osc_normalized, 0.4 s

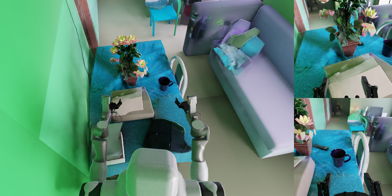R 572 -222 271, 95 18 -24, 18 -98 1, 70. L 575 229 248, 95 -15 -28, -15 -99 0, 70. Camera -91 20 1227, 57 -1 -82, 0 -100 1

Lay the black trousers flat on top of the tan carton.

[-0.111, 0.063, -0.083, -0.204, -0.090, 0.031, -1.00, 0.027, 0.031, 0.120, -0.011, -0.123, 0.033, -1.00]
